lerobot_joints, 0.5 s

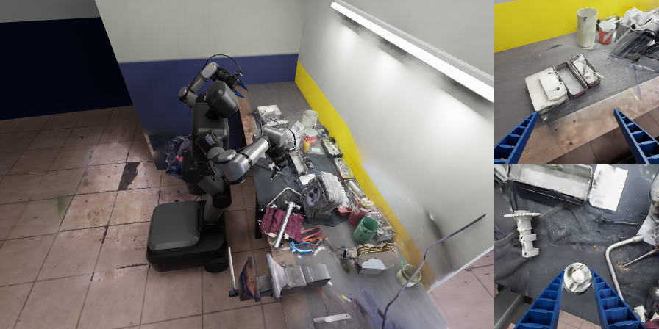R joints 53 -118 -81 -122 69 -74 116, 342 -260 119, 26 15 -95, 36 -93 -5, 35. L joints 44 58 91 -122 -56 -80 -67, 245 417 223, 78 -30 -55, -37 -93 -2, 101. Camera 36 -1163 1060, 10 71 -70, 99 -14 0
{"right_j1.pos": 53.1, "right_j2.pos": -117.5, "right_j3.pos": -80.8, "right_j4.pos": -122.1, "right_j5.pos": 69.0, "right_j6.pos": -74.0, "right_j7.pos": 115.9, "right_grip.pos": 34, "left_j1.pos": 44.4, "left_j2.pos": 57.7, "left_j3.pos": 90.7, "left_j4.pos": -121.7, "left_j5.pos": -55.8, "left_j6.pos": -79.8, "left_j7.pos": -66.8, "left_grip.pos": 100}

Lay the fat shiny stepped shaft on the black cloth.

{"right_j1.pos": 51.8, "right_j2.pos": -123.2, "right_j3.pos": -77.9, "right_j4.pos": -124.9, "right_j5.pos": 71.0, "right_j6.pos": -73.9, "right_j7.pos": 120.4, "right_grip.pos": 0, "left_j1.pos": 44.4, "left_j2.pos": 57.7, "left_j3.pos": 90.7, "left_j4.pos": -121.7, "left_j5.pos": -55.8, "left_j6.pos": -79.8, "left_j7.pos": -66.8, "left_grip.pos": 100}
